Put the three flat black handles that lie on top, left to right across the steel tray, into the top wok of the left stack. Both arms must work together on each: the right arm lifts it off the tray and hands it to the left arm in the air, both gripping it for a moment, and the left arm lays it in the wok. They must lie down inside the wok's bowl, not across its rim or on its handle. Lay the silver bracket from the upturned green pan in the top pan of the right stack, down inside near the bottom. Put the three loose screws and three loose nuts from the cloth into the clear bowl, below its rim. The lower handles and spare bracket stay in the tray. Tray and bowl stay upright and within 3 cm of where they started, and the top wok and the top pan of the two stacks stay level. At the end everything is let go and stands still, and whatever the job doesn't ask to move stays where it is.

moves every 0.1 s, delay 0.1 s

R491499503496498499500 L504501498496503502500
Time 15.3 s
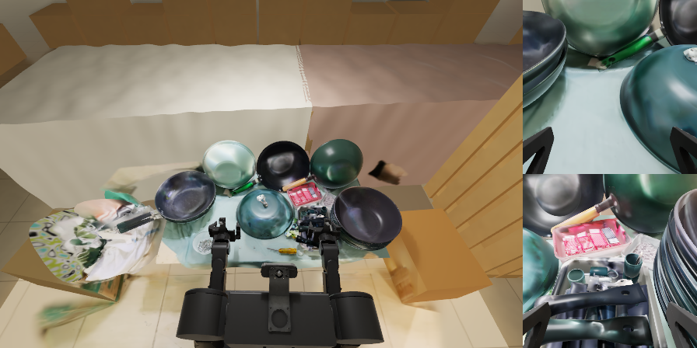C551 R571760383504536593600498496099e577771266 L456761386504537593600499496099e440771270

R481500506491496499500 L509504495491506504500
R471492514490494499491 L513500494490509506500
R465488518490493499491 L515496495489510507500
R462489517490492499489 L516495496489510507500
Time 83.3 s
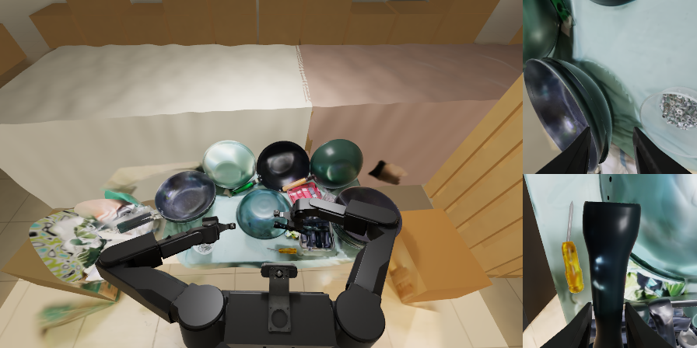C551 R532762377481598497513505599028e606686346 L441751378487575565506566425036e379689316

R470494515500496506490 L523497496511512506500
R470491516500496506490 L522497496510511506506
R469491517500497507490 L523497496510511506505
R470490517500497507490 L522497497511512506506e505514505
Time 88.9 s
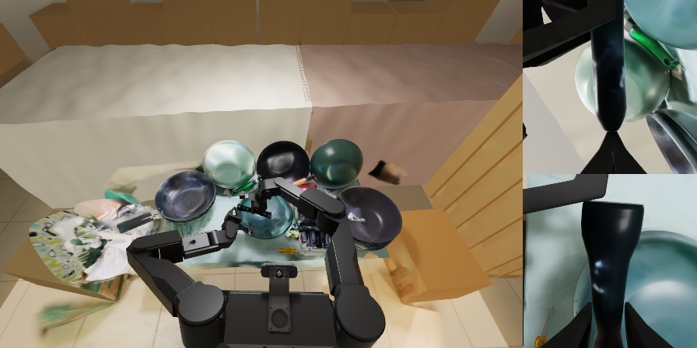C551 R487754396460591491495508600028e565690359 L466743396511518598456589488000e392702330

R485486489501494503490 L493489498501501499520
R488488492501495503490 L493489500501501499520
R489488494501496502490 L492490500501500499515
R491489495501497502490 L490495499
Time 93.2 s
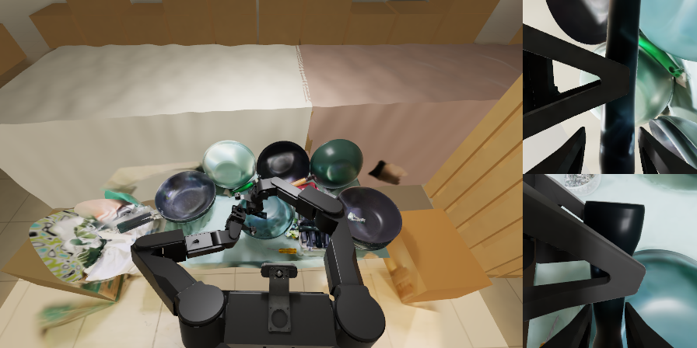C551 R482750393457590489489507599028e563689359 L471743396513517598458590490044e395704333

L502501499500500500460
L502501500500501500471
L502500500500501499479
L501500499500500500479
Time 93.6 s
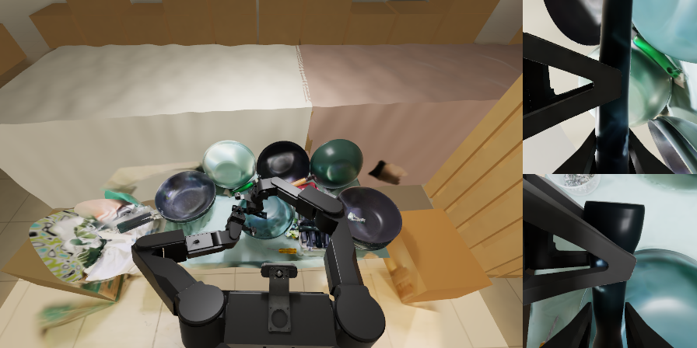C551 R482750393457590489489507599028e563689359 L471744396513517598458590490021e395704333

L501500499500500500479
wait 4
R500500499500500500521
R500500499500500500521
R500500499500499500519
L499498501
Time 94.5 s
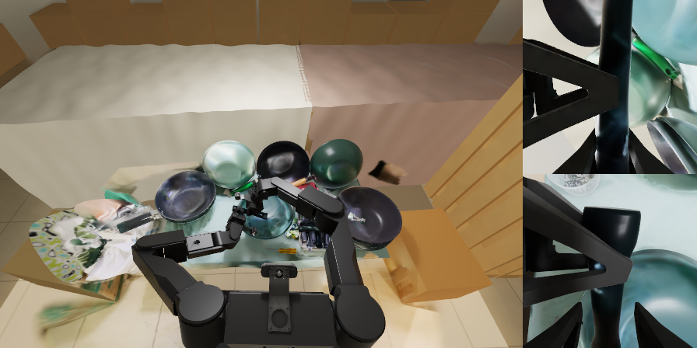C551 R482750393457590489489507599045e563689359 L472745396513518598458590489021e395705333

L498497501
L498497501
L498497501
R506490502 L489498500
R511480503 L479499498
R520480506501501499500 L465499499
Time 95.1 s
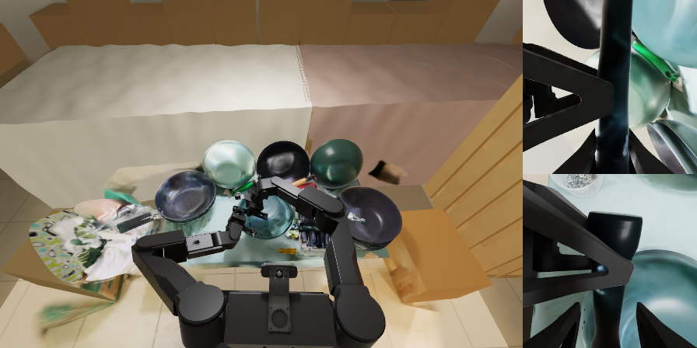C551 R482748393457590488489508599047e564688359 L471745396514518597458590490021e394704332

R527487505 L461500499
R530499501500501498500 L462501504497495497490
R530504498500501497500 L461504508495492494490
R528506497 L462502513495491493490
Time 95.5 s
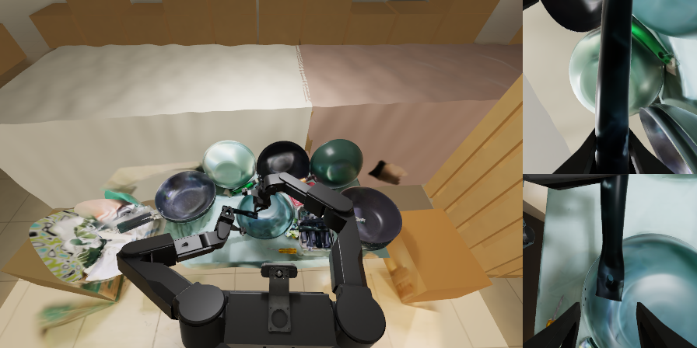C551 R492743394459591490491507599047e572685358 L458745396513520597461591486021e387700325

R528506496501499498500 L459503516494489493490
R529508497501500497500 L459501517495489493490
R529508497500500497500e524509495 L460501517496490493490e492499487
R529510496500500496500e523510494 L459500518496490493490e492499487
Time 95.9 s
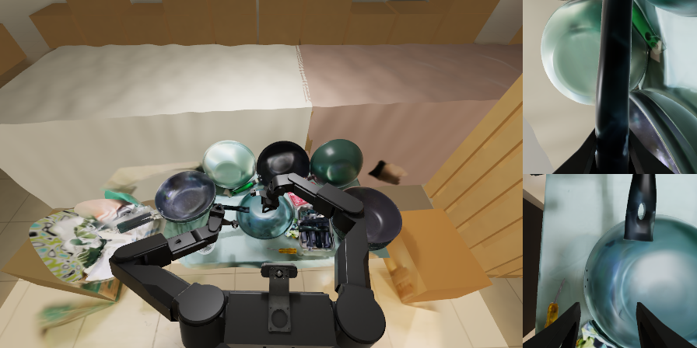C551 R502744394462592492491505599047e581685356 L446746402504528596474593474021e383697321

R527512495 L458503516494489493490
R528518491499501497500 L458502516495489494490
R529520491499502495500 L458499517496489493490
R528519489499501494500 L458498518496489493490
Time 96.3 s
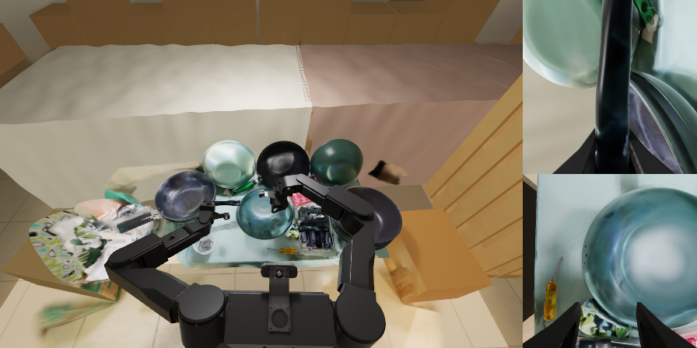C551 R513745394466594494493503600047e589685354 L433749408496538593489592462021e381697317

R527518489499501494500 L457496519496489494490
R528520489499500493500 L457493520497489493490
R529521489499501493500 L457491520497489493490
R528521489499501493500 L456493519496489494490
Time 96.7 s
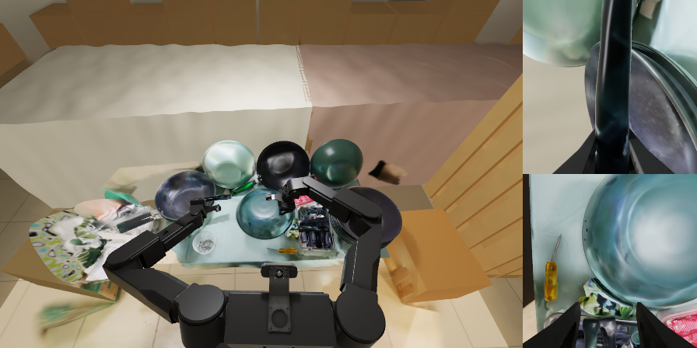C551 R522747392473596497495502600047e595685351 L420751414490547588504588453021e381695317

R528521487499501494500 L456493519497489493490
R528522487499501494500 L457492519497489493490
R529522486498501493500 L458493519497489493490
R529522487498501493500 L460493520497489492490e503502506
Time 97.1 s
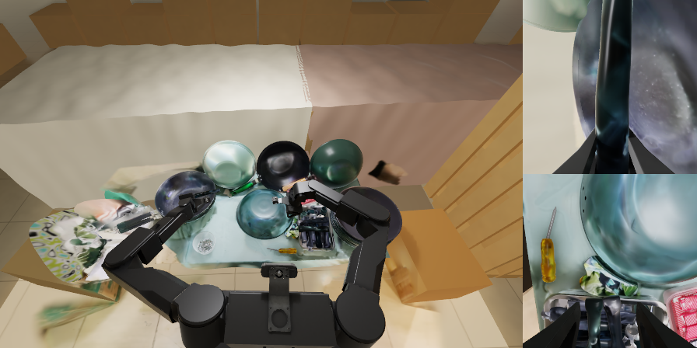C551 R532751390481598499498500600047e601685348 L405752420484556581518582447021e381694317

R528521488499501494500 L463494521496489492490e505503509
R528522487499502494500 L464499520496489491490
R529522487499501493500 L462504517495489491490
R528522486498501493500e511501493 L462505518497489492490
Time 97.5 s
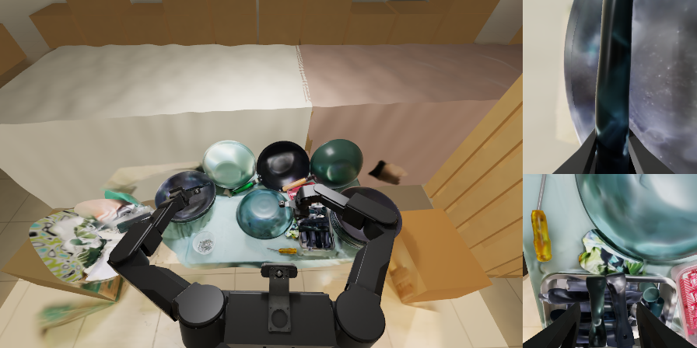C551 R542755389489599502500498600047e606685345 L393754426482566573534574442021e383695321

R527522487498502493500e510500494 L463507518498490494490
R528521490499501493500 L471518513499493497490
R526518492500500496500 L476523510501495499490
R523521492499500498495 L482528505
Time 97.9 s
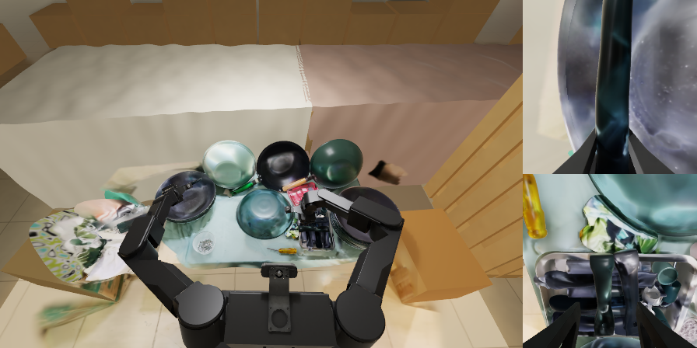C551 R552761386498600502502498600047e610685343 L383759433481568571545570444021e388696327

R519522491498500499495 L485530500
R516524490497501498500 L489528498
R511520491497501498500 L492516498
R511518493497501499496 L493511499
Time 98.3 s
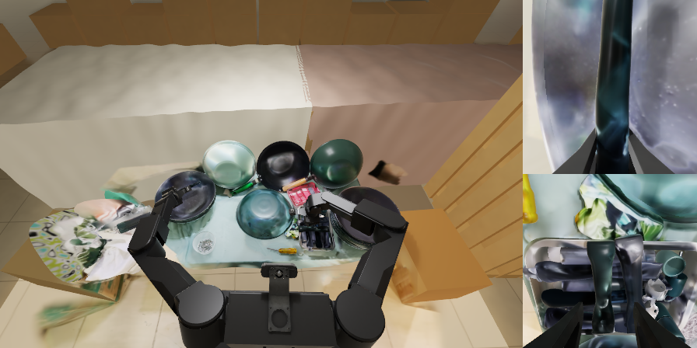C551 R557764386499600503501497600043e613687341 L379769434480569570545570445021e392700332

R512518494 L494510501
R513519494498502499500 L495514500
R513518493497502499500 L496514499
R511516493497501499500 L495511498
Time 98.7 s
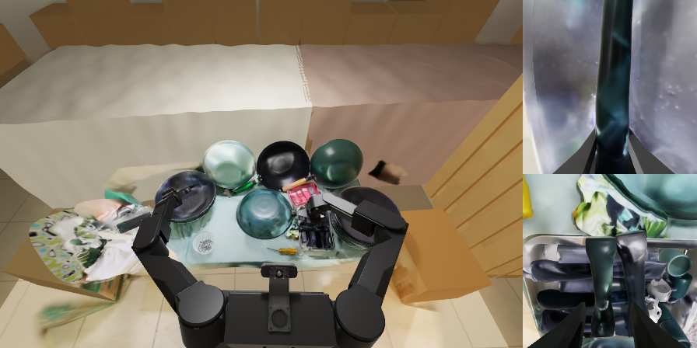C551 R558767385498600503501497600038e613688341 L378772435480568570545570445021e395702334

R510516494 L494509498
R511517493498501498500 L494509499
R511517493497501498500 L496511499
R510515493497501499500 L498508499
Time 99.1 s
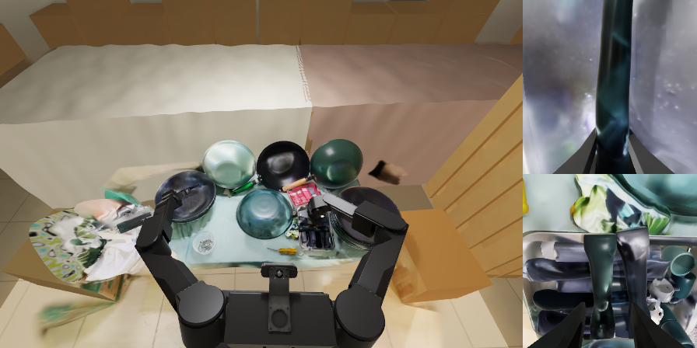C551 R559769386498600503501497600038e613688340 L377775435480568570546570445021e396703335

R508513494 L498505498
R508512493 L497502498
R507512493 L496502498
R507512493498501499500 L497502498
R507512493498501499500 L497502498
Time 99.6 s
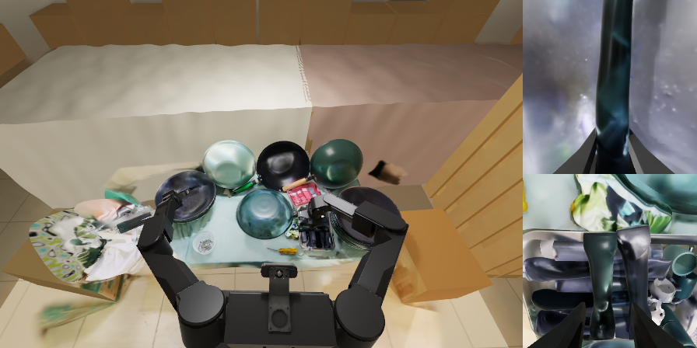C551 R560769386498600503501497600038e613689340 L377776435480568570546570445021e397704336

R506509494 L499501499
R503504498
hold
hold
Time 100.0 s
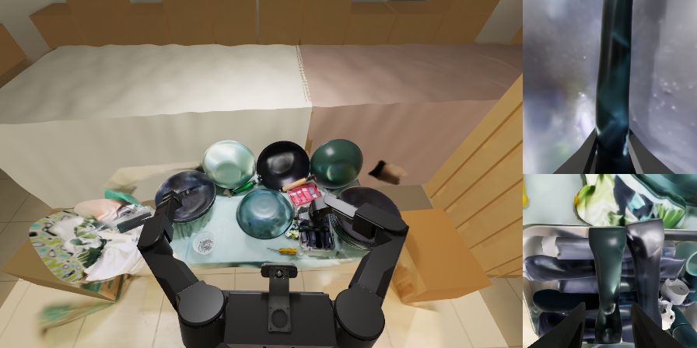C551 R562772384499600501502499600038e614690340 L377776435479569570546570445021e397704335

hold
R502504498 L499500500500500500520
R503506498 L500500500500500500520
R503509497499499500500 L501494497500500500517
R503510498 L503488494
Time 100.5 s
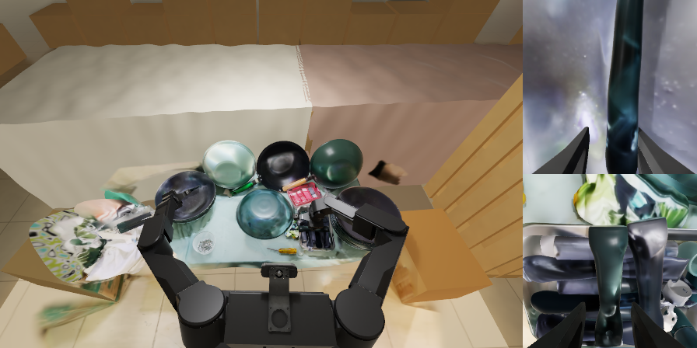C551 R562773384499600501501499600038e614691339 L376776434478569569546570445038e397703335

R501510499 L507481492
R499509499 L508476491
R498508500 L513470493501502498500
R497507500 L516469496501503498500
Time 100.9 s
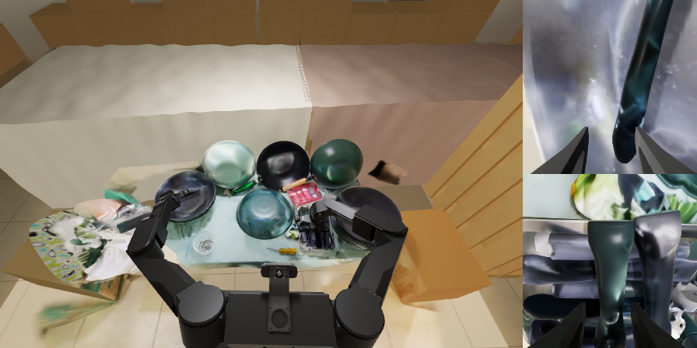C551 R564777383499600501501499600038e614693339 L376770430476569568545570445039e391700329

R496506500 L515473500502503498500
R495505499 L513472503503502498500
R494504500 L511474503502501498500
R493503500 L509476503
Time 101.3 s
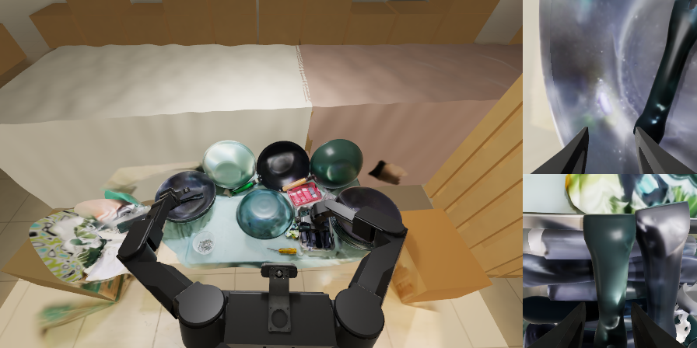C551 R565779383499600501502499600038e614694339 L379763428478570568545570444039e386697325

R493502500 L507478504502501498500
R492502500 L507481503
R491502499 L505483502
R491502499 L506484502
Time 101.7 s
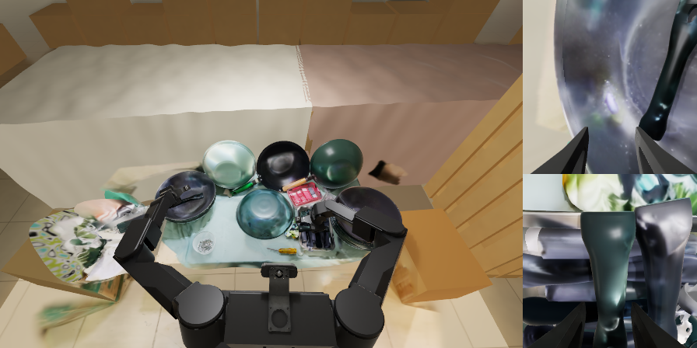C551 R565780384499600501503499600038e614694339 L381758428478570568545569443039e385695324

R491502499 L505484502
R491502499 L505483503
R491502500 L505485503
R492502500 L503487503
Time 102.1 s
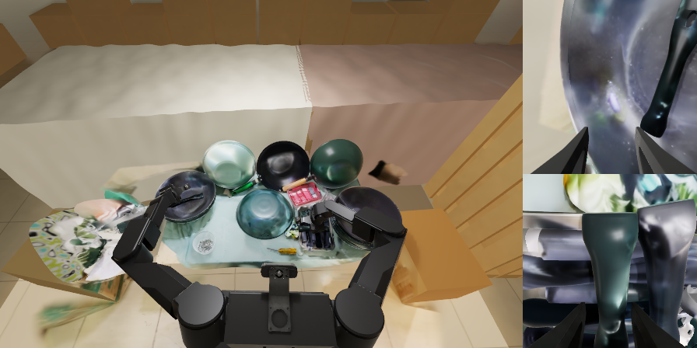C551 R565780383499600501502499600038e614694339 L381755428478570568545569443039e384694323

R492501500 L503491502
R492500499 L502491502
R492500499 L503491502
R493500499 L502491502
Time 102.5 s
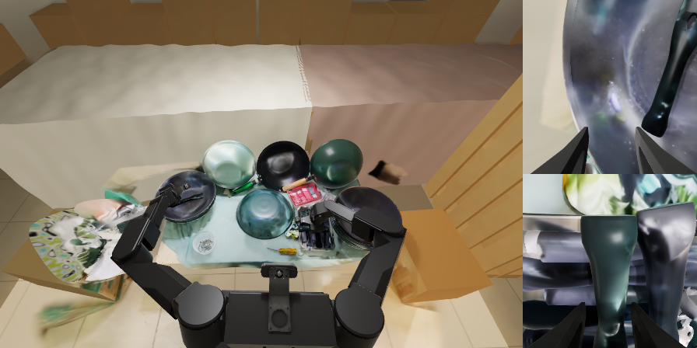C551 R564780384499600501502499600038e614694339 L382755428478570568545569444039e384694323

R495500499 L502493502
R498500499 L501497501
hold
hold
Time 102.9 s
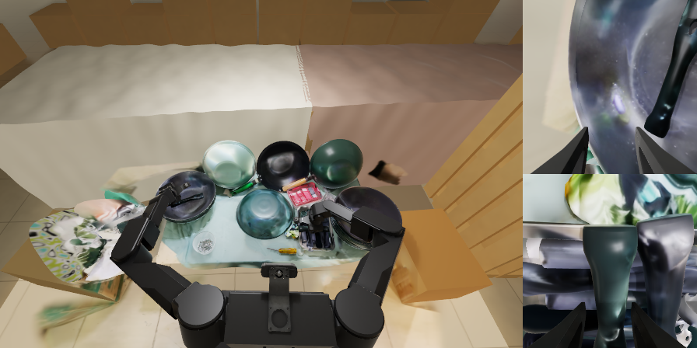C551 R563781384499600501501499600038e613695340 L382753428479569569545570444039e384693322

hold
R500500500500500500462 L509498496502503503500
R500500500500500500462 L518496491504506505500
R499485500500500500472 L529500485504509507506
R497470500500500500472 L533508480503509509506
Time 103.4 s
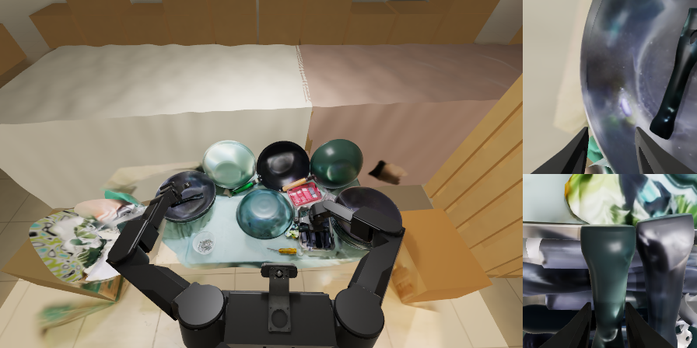C551 R563780383500600500502500600029e613694340 L386748427479564574541575447040e382692320

R497471503502499500472 L528510485501508506500
R494463512504500501490 L528509486501508505500
R490460512503501502490 L525505485503507507500
R490464511503500502490 L524509483501507505500
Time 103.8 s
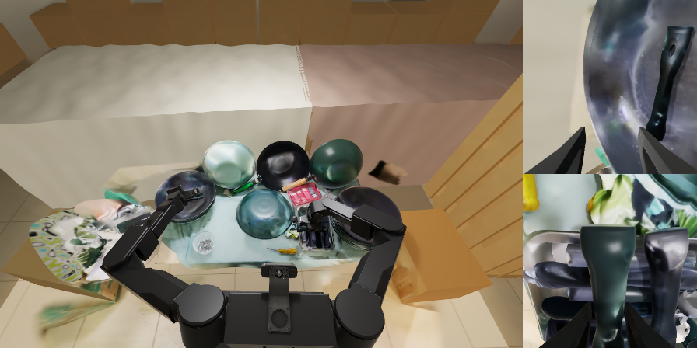C551 R560773381500600497501503600029e613692340 L395747423480556580529582450044e379693315

R480472511503499505490 L528509482501509506507
R470478511502498507490 L531505481504510509507
R461480512501497508490 L536506477504510509507
R460481515502498508490 L539509477503510508500
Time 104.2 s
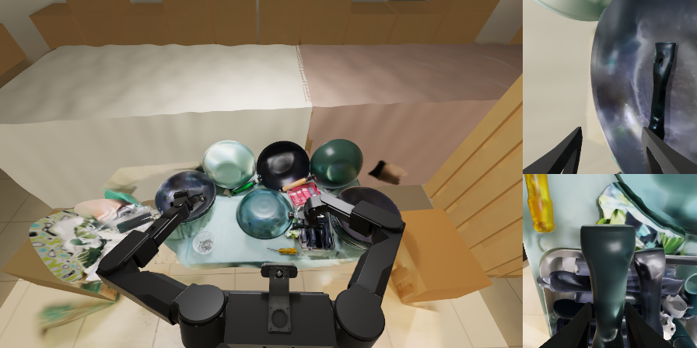C551 R552767382494600495499504600029e611689342 L404745417483548586514588454051e378693312

R465482517502500507490e483502510 L540507478503511508506
R467483516501500507490e484503509 L538506478503511508500
R464486514500500508490 L536506477503511508506e499510495
R465492509499500507490 L536507477503510509500e500511496
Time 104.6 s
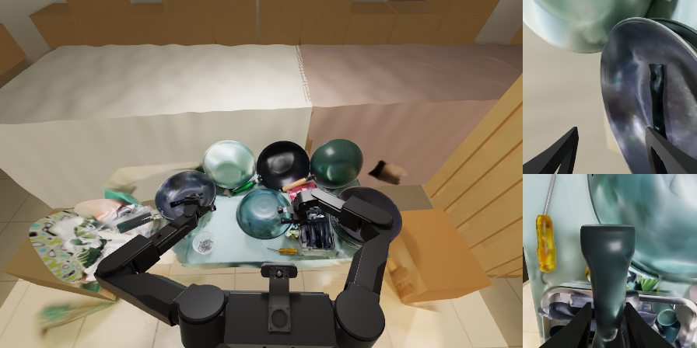C551 R537762386484599496496504600029e603690347 L418743410489539592497592461058e377694311

R465493508499500508490 L537505478504510508505
R466492509499500508490 L539501480505511507500
R466491510499500507490 L539505478504510507505
R465491510499500507490 L539508477503510508500
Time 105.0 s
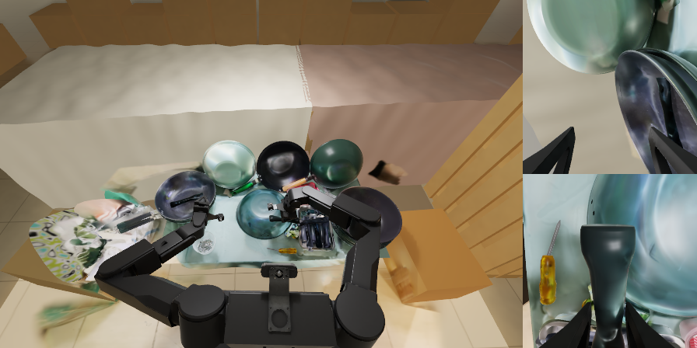C551 R523761388475597493493505600029e594692351 L430741402496528596480594472063e377696310

R464491510499500507490 L540507478503511508506
R465491509499500507490 L542506479503512507505
R466491509499500508490e476509505 L541506478503511508506
R466491510499500508490e476509504 L540505478504511508500
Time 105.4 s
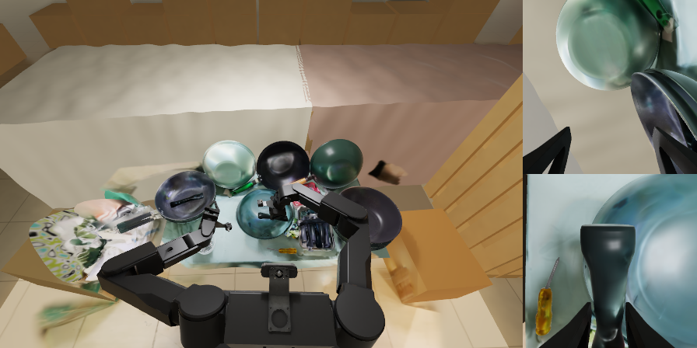C551 R509759391466594491491506599029e584693355 L442739395505520598465592483070e378698311

R465491509499500507490 L541505478502509504500
R466489508499500506490 L539505478499504501500
R467484507500501504490 L543505482498503499500
R468482506 L546506486498504498500e518527518
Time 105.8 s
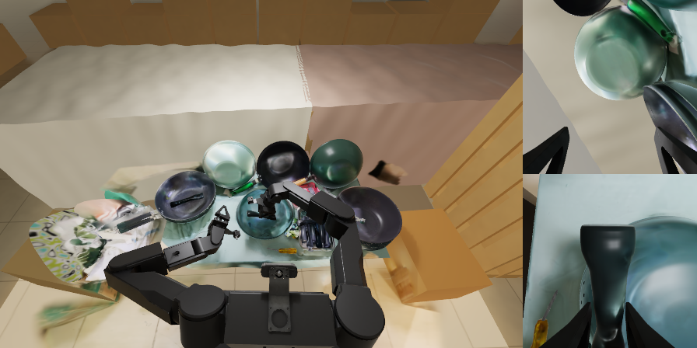C551 R495757392459590488488508599029e574696357 L454738388509516598457590490072e381702315

R470479504 L538510500498504499496e519526518
R474477504 L526511510499502498500
R480476508503501502490 L515510516
R490479511503501501490 L506510512
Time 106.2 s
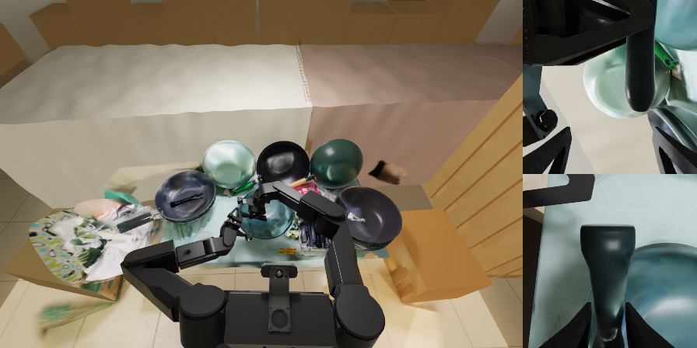C551 R483755390458590486488509599029e566695358 L468740388514517598458590490069e388709322

R497483510 L505508510500499501495
R500486510e501496501 L505507511500499500495
R500486509e502496500 L506507512
R498488507502501502490 L505505511
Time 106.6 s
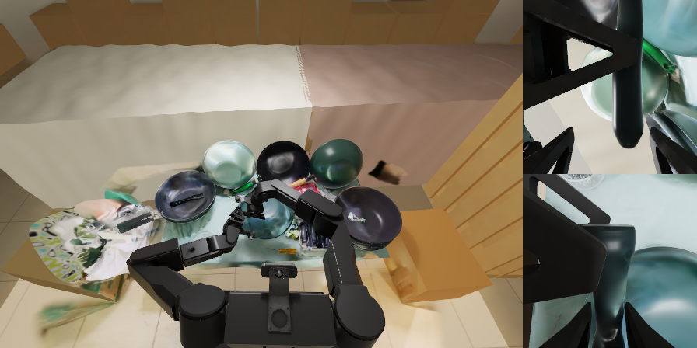C551 R482752392459590487489509599029e564695358 L470743391513518598458590489064e390711324

R499492505 L503504510
R500493505 L504503510
R500493505 L505503510
R500493504 L505503510
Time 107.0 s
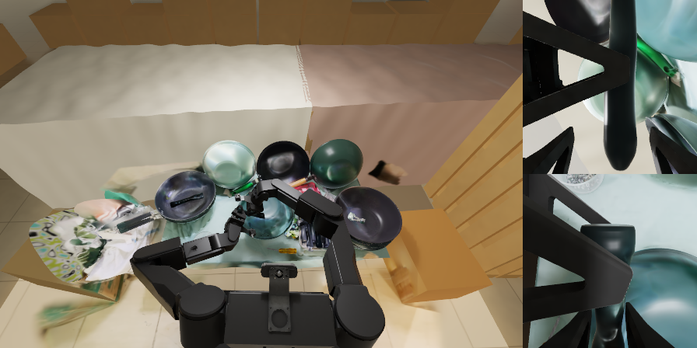C551 R482751392458590488489508599029e564694358 L471744394513518597458590489064e392712326

R500495502 L504502508
L502501505501500501492
L502501503501500501492
L501501503
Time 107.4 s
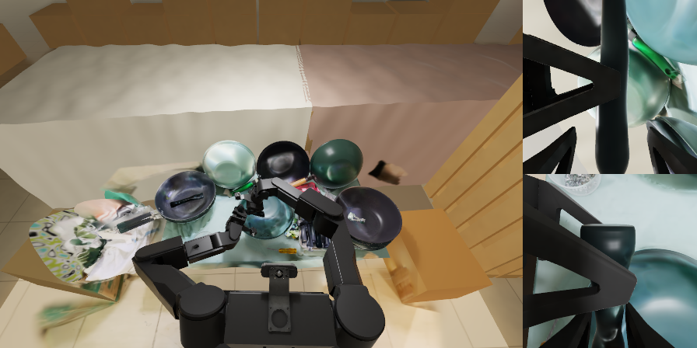C551 R482750393457590489489507599029e564694358 L472744395513518598458590489058e393713327

L502502502
L502502503
L502502502
L500501501500500500485
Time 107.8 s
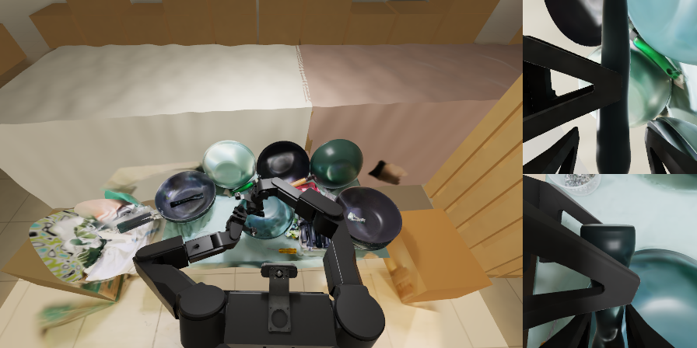C551 R482750393457590489489507599029e564694358 L472744396513517598458590489055e394713327

L500500500500500500485
L499500500500500500493
hold
hold
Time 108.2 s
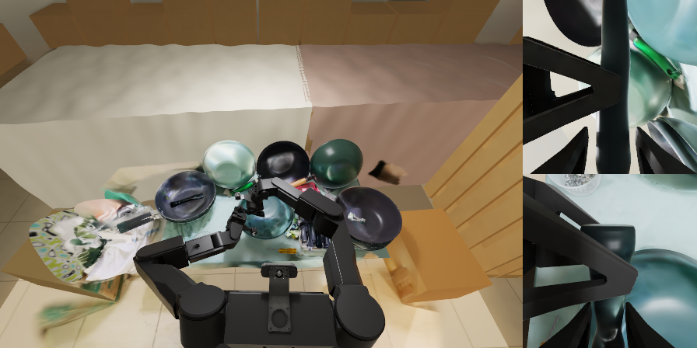C551 R482750393457590489489507599029e564694358 L472744396513517598458590490039e394713327

hold
L500500500500500500460
L500501500500500500460
L499500500500500500476
L500500500500500500480
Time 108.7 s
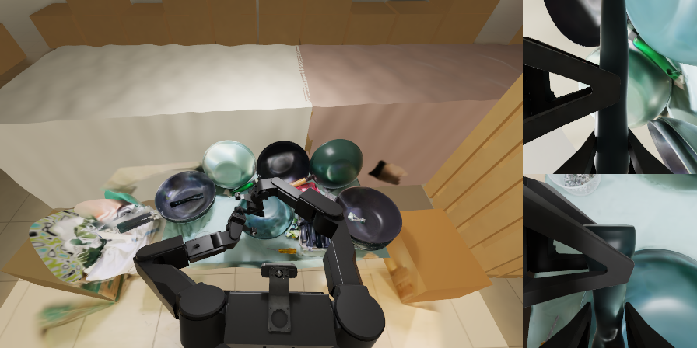C551 R482750393457590489489507599029e564694358 L472744396513517598458590490020e394713327

L501500500500500500480
L500500500500500500480
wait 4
R500500500500500500520
R500501500500500500520
R500501500500500500518
hold
